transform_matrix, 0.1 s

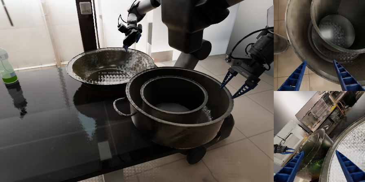R 383 25 256, 48 87 -12, 60 -42 -68, 76. L 239 589 220, 50 -16 -85, -24 -97 4, 66. Camera 857 947 613, -41 -73 -54, -88 48 1
right matrix: 0.638 0.603 0.479 0.383 -0.252 -0.424 0.870 0.025 0.728 -0.676 -0.119 0.256; gripper: 0.076
left matrix: 0.832 -0.236 0.501 0.239 -0.180 -0.971 -0.159 0.589 0.524 0.043 -0.851 0.220; gripper: 0.066

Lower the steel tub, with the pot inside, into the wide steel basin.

right matrix: 0.649 0.566 0.508 0.384 -0.186 -0.530 0.827 0.060 0.738 -0.631 -0.239 0.247; gripper: 0.070
left matrix: 0.839 -0.145 0.524 0.247 -0.085 -0.987 -0.137 0.602 0.537 0.071 -0.841 0.218; gripper: 0.071
